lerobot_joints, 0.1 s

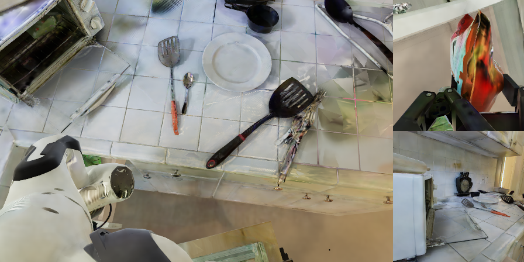R joints 31 1 2 -154 117 152 -37, 363 296 -65, 24 68 -70, 54 50 67, 57. Camera 150 -62 755, 33 -8 -94, -23 -97 0
{"j1.pos": 31.0, "j2.pos": 0.6, "j3.pos": 2.0, "j4.pos": -154.0, "j5.pos": 117.2, "j6.pos": 151.6, "j7.pos": -37.1, "grip.pos": 65}

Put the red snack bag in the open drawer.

{"j1.pos": 30.5, "j2.pos": 6.8, "j3.pos": 1.0, "j4.pos": -151.3, "j5.pos": 122.7, "j6.pos": 148.8, "j7.pos": -45.3, "grip.pos": 65}
